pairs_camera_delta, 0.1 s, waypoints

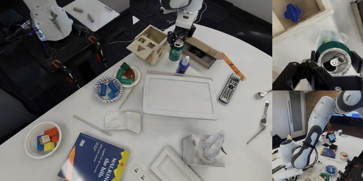R 218 -244 781, 0 46 89, 93 -33 17, 64. Camera 728, 1 -45 -89

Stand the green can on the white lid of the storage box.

position x=-7 y=-3 z=-6 rotation rx=+0.2 ry=-0.4 rz=+1.1 grip=+1
